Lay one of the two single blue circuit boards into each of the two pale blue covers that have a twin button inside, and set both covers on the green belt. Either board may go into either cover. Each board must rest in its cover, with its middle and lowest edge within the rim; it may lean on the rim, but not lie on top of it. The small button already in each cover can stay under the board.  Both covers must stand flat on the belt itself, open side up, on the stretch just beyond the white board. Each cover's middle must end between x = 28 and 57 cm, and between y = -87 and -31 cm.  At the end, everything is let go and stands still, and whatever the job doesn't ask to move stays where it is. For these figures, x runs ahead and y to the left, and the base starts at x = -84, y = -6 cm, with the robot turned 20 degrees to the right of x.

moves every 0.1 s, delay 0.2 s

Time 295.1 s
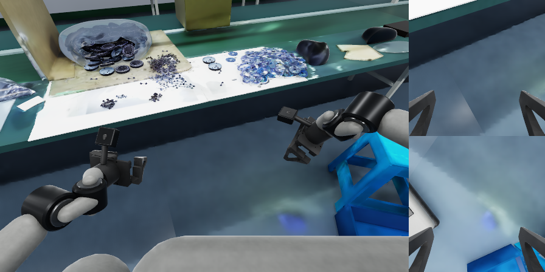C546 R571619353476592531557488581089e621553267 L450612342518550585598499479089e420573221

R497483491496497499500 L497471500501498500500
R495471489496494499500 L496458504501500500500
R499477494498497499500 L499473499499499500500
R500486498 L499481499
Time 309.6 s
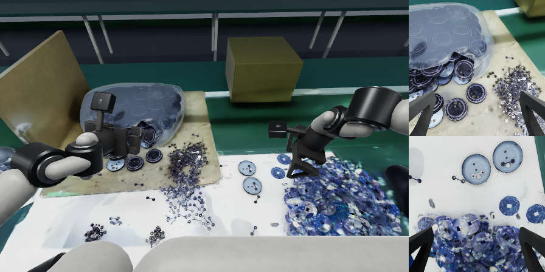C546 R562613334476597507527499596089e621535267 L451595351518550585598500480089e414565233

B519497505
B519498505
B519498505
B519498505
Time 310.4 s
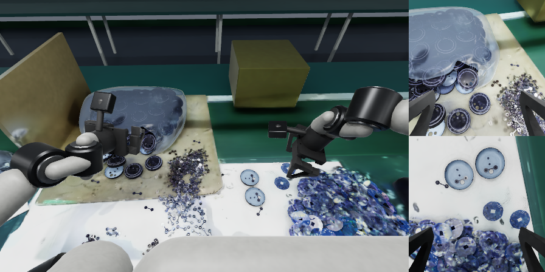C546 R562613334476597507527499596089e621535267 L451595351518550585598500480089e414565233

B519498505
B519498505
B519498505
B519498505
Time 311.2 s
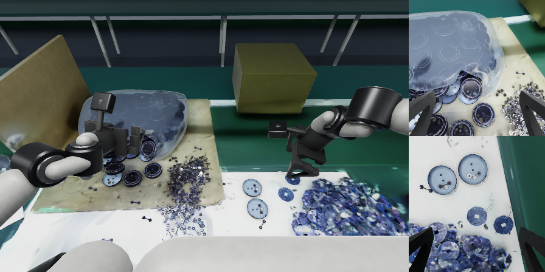C546 R562613334476597507527499596089e621535267 L451595351518550585598500480089e414565233

hold
hold
R501503500500501499476
R503507499500501499476
R505516498499503498487
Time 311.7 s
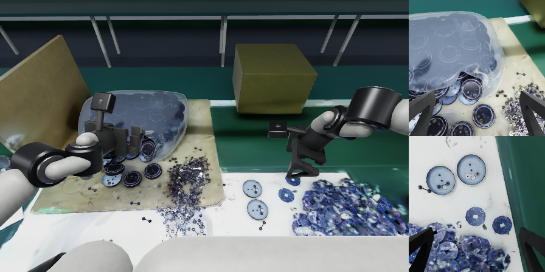C546 R562613334476597507527500596084e621535267 L451595351518550585598500480089e414565233

R507522498499504497500
R508529497499506495500e495511508
R510532497498508494500e494514509
R506519500499505496500
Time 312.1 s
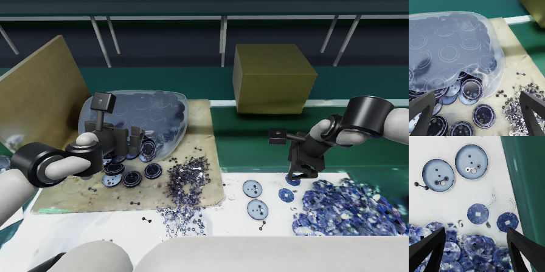C546 R565621333480598506532501595064e621538268 L451595351518550585598500480089e414565233

R503517504500505496500
R507526500499507494500
R507531497498508494500
R502518498499504497500
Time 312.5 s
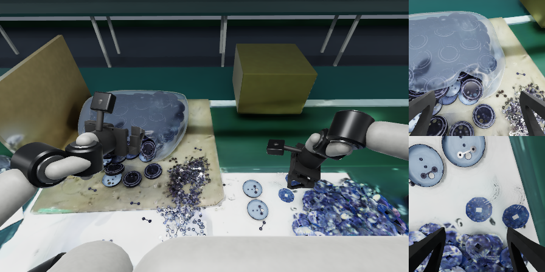C546 R568631332487599505541501591064e619544270 L451595351518550585598500480089e414565233

R500513501500503498500
R502514502500503497500
R503515502500503497500
R501513500
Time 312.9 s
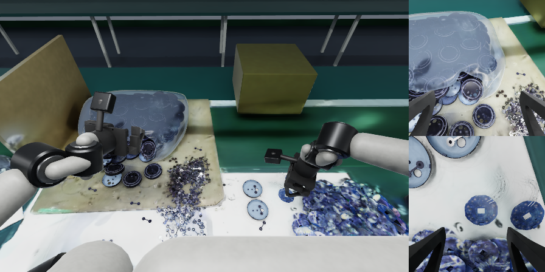C546 R570639331492600503547501588064e617551272 L451595351518550585598500480089e414565233

R502509501501502498500
R501507502
R500507502
R500507502
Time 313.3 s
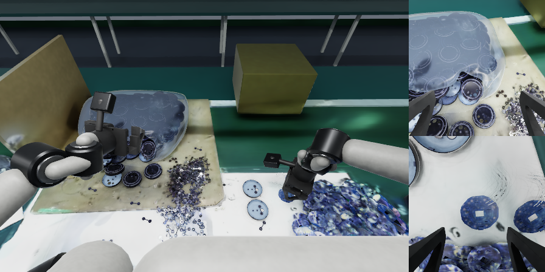C546 R571644330495600502550501587064e616555273 L451595351518550585598500480089e414565233

R501507503
R499506503
R499503503
R499500503
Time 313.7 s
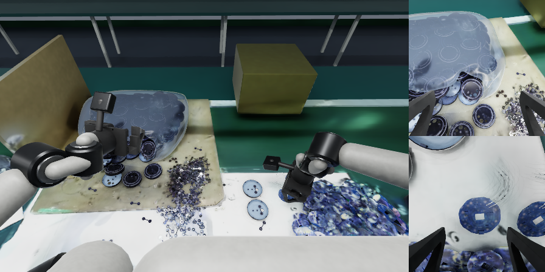C546 R571648330496600502551501586064e615557273 L451595351518550585598500480089e414565233

R499499503
R499499503
R499499503
R499499502
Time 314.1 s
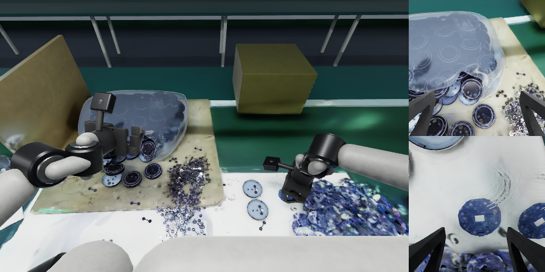C546 R571648330496600502551501586064e615557273 L451595351518550585598500480089e414565233

hold
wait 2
R499504502
R498510504
R498511502
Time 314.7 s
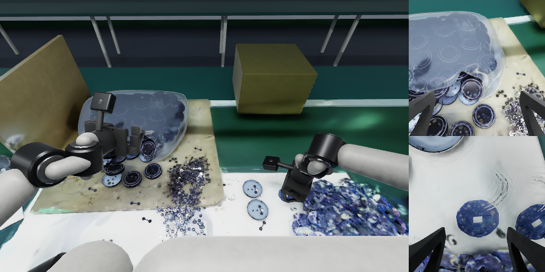C546 R571648331496600503550499586064e615558273 L451595351518550585598500480089e414565233

R498510499
R499507498
R500505498
R500503498
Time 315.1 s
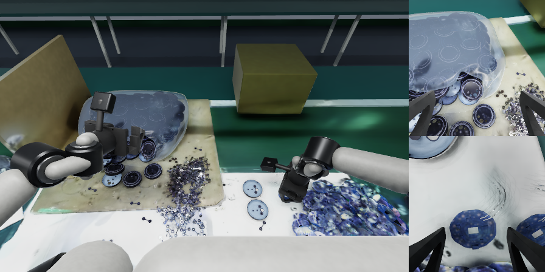C546 R571652332496600504550499586064e613560274 L451595351518550585598500480089e414565233

R500502499
R500501499499500500474
R499500499499500500474
R500498499500500499485
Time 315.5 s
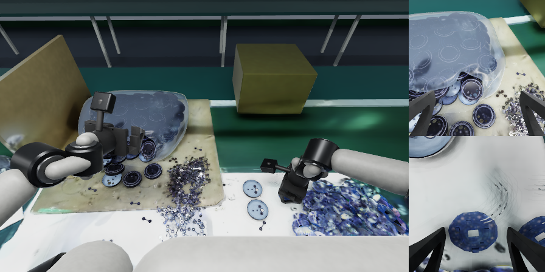C546 R571653332495600503550500586058e613561274 L451595351518550585598500480089e414565233

R501498498500501499490
R501497499500500500490
R500498497499500500490
R501494498
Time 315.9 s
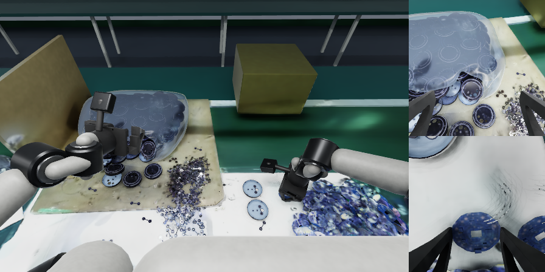C546 R571653332496600503550499586049e613560274 L451595351518550585598500480089e414565233

R500488499
R498480499500501500490
R496473501500502500490
R484473505500504501490
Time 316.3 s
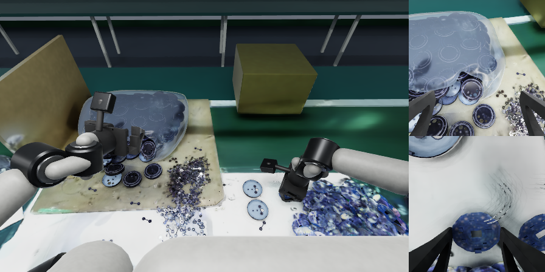C546 R570651331496600503550500586049e613560274 L451595351518550585598500480089e414565233

R474476508501506502490
R473485504501504503490
R469493502501504503490
R467500499499506502490e481525510
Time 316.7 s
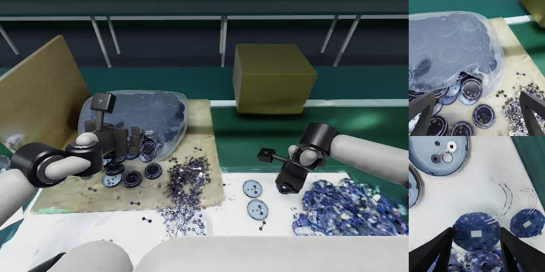C546 R567643333496600504555499583049e613560275 L451595351518550585598500480089e414565233

R460500502499506503490e477527511
R475499502499503502490
R481501502500502502490
R484503500499503501490
